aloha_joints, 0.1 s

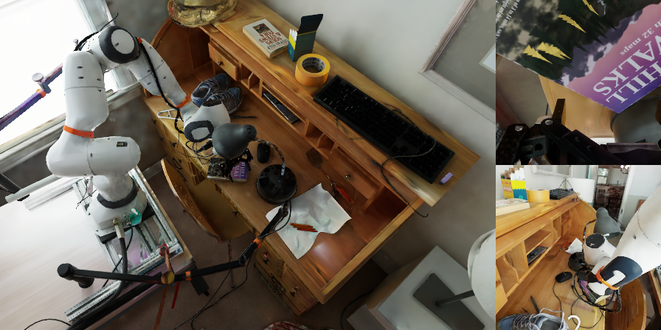R joints 64 56 -49 -141 46 166 66, 430 -113 222, 1 -52 -86, 100 5 -2, 89. Camera 85 -674 1446, 28 42 -86, 83 -56 0
[1.119, 0.970, -0.849, -2.469, 0.810, 2.903, 1.151, 1.00]

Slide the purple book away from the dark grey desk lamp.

[0.954, 1.002, -0.719, -2.417, 0.850, 3.033, 1.082, 1.00]
